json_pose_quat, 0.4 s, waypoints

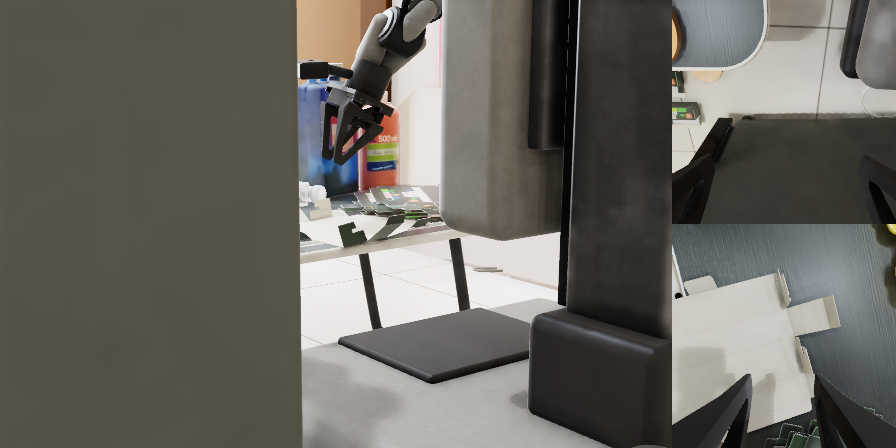R 482 -120 101, 15 40 -90, 98 -19 8, 39. L 309 204 153, 3 4 -100, -100 -4 -3, 89. Camera -611 626 247, 81 -56 -18, -57 -82 0
{"right": {"position": [0.482, -0.120, 0.101], "rotation": [0.108, -0.746, -0.628, -0.190], "gripper": 0.039}, "left": {"position": [0.309, 0.204, 0.153], "rotation": [0.025, -0.722, 0.691, 0.005], "gripper": 0.089}}

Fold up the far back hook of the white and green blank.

{"right": {"position": [0.510, -0.123, 0.063], "rotation": [0.094, -0.656, -0.728, -0.176]}}
